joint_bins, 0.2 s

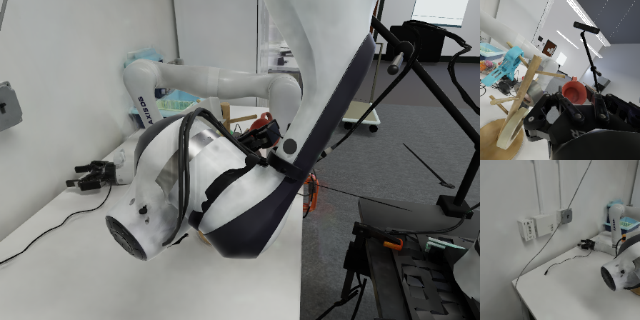R joints 17 31 2 -114 -59 67 -59, 450 -100 324, -32 -95 4, -81 30 50, 57. Camera 375 457 561, 18 -86 -48, -98 -21 0

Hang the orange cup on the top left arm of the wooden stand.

128 128 128 128 128 128 128 48
